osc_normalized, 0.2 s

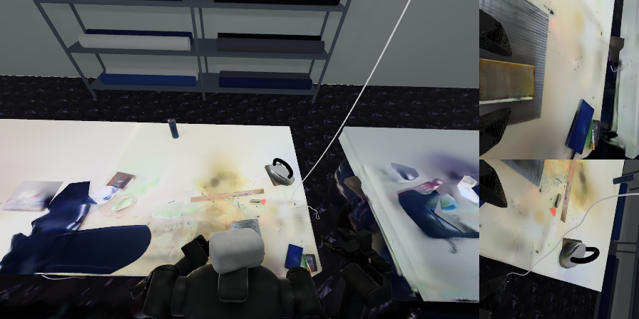R 275 -447 258, 76 30 -57, 39 -92 3, 92. L 278 -76 24, 21 -80 -57, -97 -25 0, 72. Camera -61 -7 1185, 64 -1 -77, 1 -100 2

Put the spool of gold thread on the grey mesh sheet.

[0.000, 0.000, 0.000, 0.000, 0.000, 0.000, -1.00, 0.046, -0.004, 0.149, 0.004, 0.002, 0.000, -0.57]
